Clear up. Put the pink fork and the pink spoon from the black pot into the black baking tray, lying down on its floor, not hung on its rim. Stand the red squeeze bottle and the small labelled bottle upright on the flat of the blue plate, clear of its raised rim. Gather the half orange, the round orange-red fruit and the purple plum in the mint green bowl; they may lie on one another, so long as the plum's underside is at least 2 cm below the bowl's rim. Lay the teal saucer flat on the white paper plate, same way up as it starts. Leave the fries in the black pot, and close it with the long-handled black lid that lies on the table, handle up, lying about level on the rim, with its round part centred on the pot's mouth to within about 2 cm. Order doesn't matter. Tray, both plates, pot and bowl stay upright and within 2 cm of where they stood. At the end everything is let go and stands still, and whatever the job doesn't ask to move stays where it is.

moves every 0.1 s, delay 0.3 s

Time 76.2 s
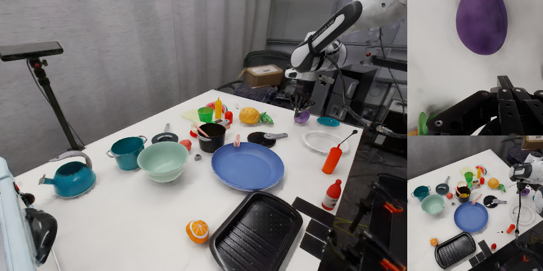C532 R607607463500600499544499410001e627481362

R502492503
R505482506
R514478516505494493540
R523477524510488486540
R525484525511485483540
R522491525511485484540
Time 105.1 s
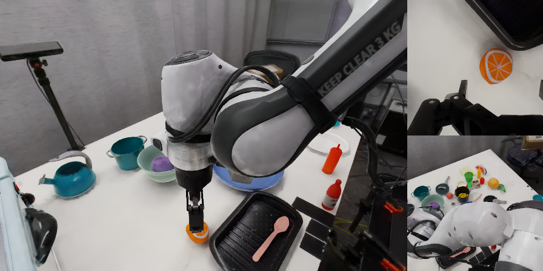C532 R494601326500600499508499400085e597477318

R502499500
R502499500
R502516500
R503533500
R503546500
R502553500
R500545500
R499534500
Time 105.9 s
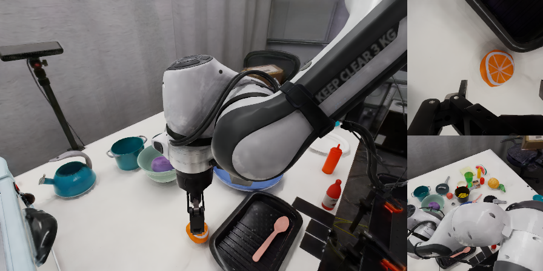C532 R494604326500600499508499400085e596478318

R498519501
R497508501
R496502501502500501460
R496501501502500501460
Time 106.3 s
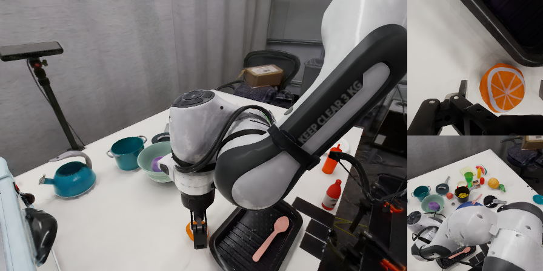C532 R495617326501600498508498400085e592483319

R497501502502500500460
R499502502501500500460
R499502502501501500460
R500502501501501500460
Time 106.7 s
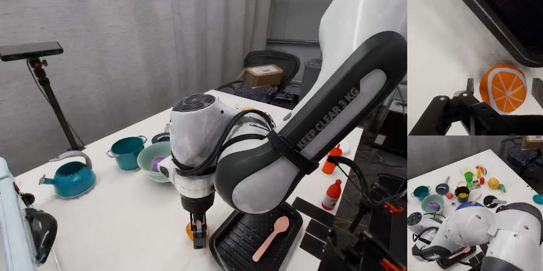C532 R495618326500600499508499400065e591484319

R500503501500501500460
R500502500500501500460
R500502500500500500460
hold
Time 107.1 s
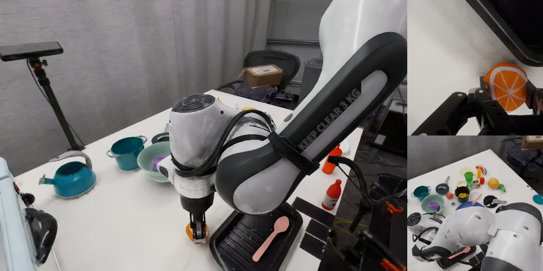C532 R494618326500600500508500400043e591484319

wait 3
R500490500
R500480500
R500467500
R503456499
R506461498
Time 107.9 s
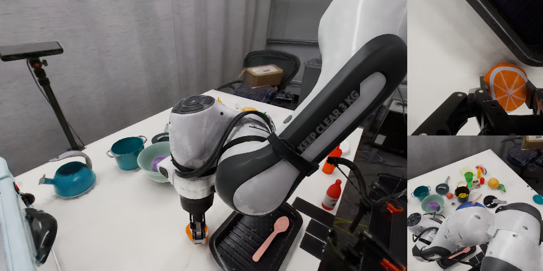C532 R494618327499600500508500400043e591484319

R509470497
R510482496
R511490496499500497490
R511493495498500497490
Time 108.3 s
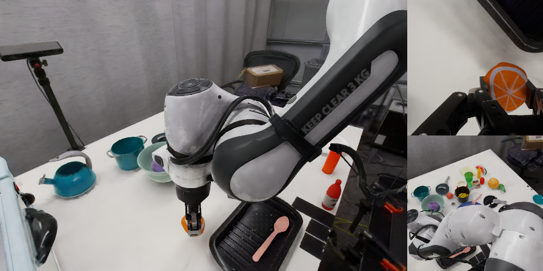C532 R492610327498600501508501400043e593481318

R510493495
R508492496
R506493497
R505495498
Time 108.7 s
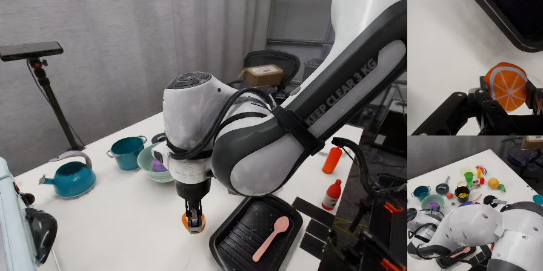C532 R493608327499600501508501400043e594480318

R504498499
R503500499
R501501499
hold
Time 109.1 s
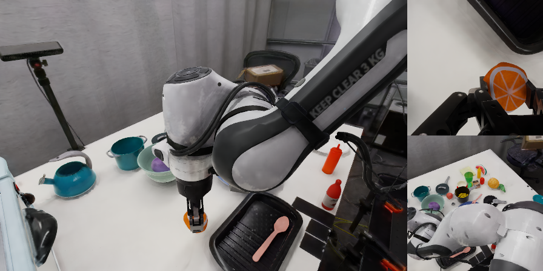C532 R494606327500600500508500400043e595479318

hold
hold
hold
hold
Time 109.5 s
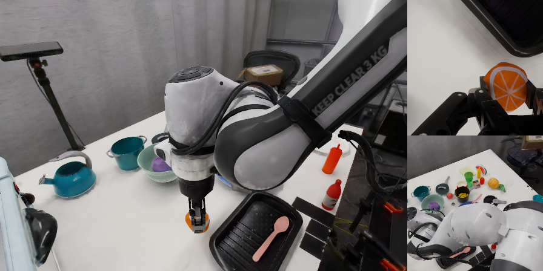C532 R495606326501600499507499400043e596479318

hold
hold
hold
hold
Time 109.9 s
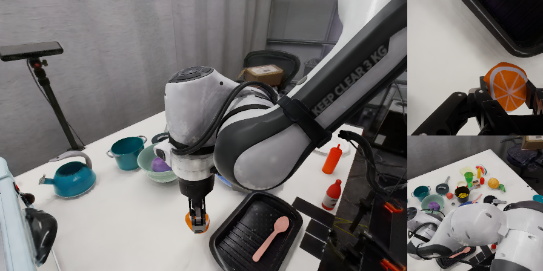C532 R495606326501600499508499400043e596479319

R491488513501499501490
R483475525501498501490
R472469541502483502490
R466467553502469503490
R466474554504459503490
R466482551505454503490
R467491546506452503490
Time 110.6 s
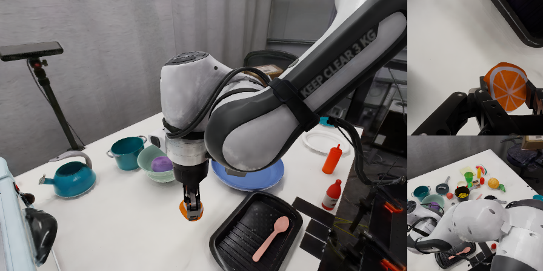C532 R490600333498600500517500401043e596479321

R466496543507451503490
R465497543508451502490
R464496545509452502490
R460499551510452502490
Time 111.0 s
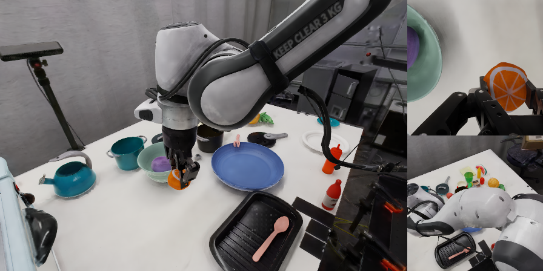C532 R482592348492600502559506419043e596480327

R457502557510453502490
R459520554507467501490
R462536549505480500490
R471545534503490500490
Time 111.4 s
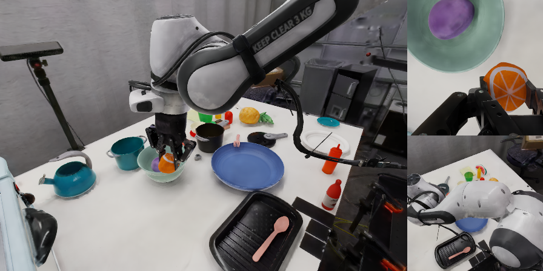C532 R473588361486599505590515459043e594486333

R478547520502495499490
R485539510
R488529506
R489519505
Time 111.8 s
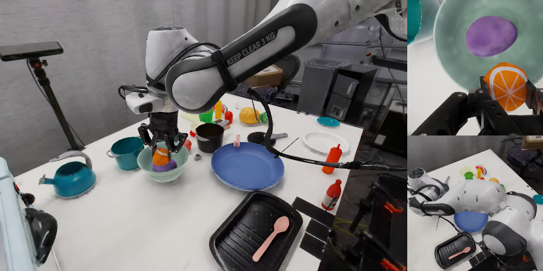C532 R466595374484599505597517481043e588497340

R490514505
R491510505502500501522
R492509505503500501522
R492508505503500501522
